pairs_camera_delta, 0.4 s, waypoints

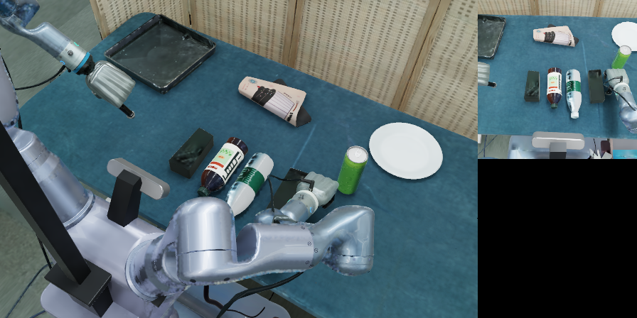R 172 114 1206, -43 31 85, 53 -67 51, 68, tips -36 88 122, -47 144 134, -49 80 93, -60 80 76, -71 82 58. L -323 -144 1223, -23 48 85, 84 54 -8, 87, tips 21 70 139, 34 146 151, 41 67 105, 50 71 82, 65 73 70. Camera 1060, 0 -60 -80

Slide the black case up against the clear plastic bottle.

R: position x=-30 y=-5 z=+20 rotation rx=-0.1 ry=-0.2 rz=-0.5 grip=+8 thumb thumb_x=+0 thumb_y=+1 thumb_z=-1 index index_x=+0 index_y=+0 index_z=+0 | L: position x=+0 y=+0 z=+0 grip=+6 thumb thumb_x=+0 thumb_y=+0 thumb_z=+0 index index_x=+0 index_y=+0 index_z=+0
